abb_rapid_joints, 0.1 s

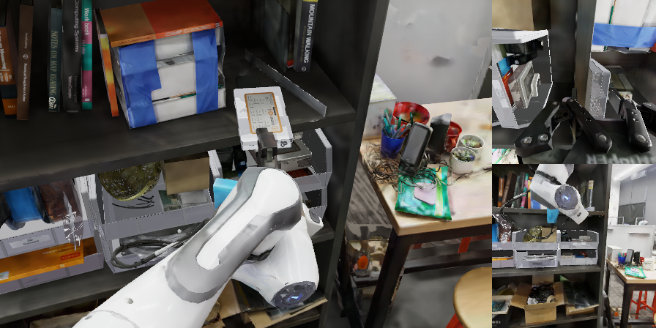R joints 13 -36 -23 -141 102 142 -31, 547 -9 390, 84 54 0, 0 0 100, 55. Camera -135 -309 1013, 67 33 -67, 44 -90 0
MoveAbsJ [13.2,-36.3,-23.0,-141.0,101.8,141.8,-30.7], vmax, fine, tool0;
g_MoveTo 55.1;

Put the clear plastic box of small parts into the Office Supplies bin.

MoveAbsJ [13.4,-34.7,-22.7,-139.3,101.9,142.2,-30.5], vmax, fine, tool0;
g_MoveTo 54.6;
